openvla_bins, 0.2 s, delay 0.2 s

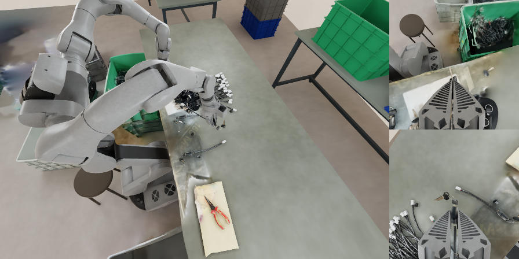R 110 -37 970, 21 48 85, -60 75 -28, 19. L -238 -305 1201, -18 51 84, -3 -86 51, 1. Camera 949, 1 -51 -86

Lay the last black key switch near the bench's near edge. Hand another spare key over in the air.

122 131 125 131 137 155 0 128 128 128 128 128 128 0
